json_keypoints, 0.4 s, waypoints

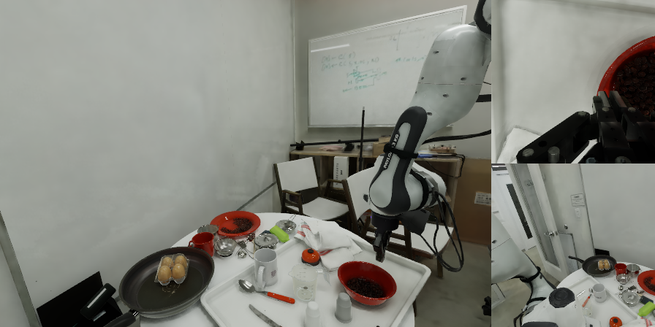R 441 -232 101, 2 -1 -100, 20 98 0, 8. Camera 422 545 606, 53 -81 -24, -84 -54 -6
{"arm": {"points": [438.0, -231.0, 221.4, 438.2, -245.7, 101.5, 443.6, -218.6, 101.4]}}

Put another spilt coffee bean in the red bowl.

{"arm": {"points": [456.7, -186.6, 215.9, 454.4, -196.2, 95.8, 459.1, -176.5, 95.9]}}
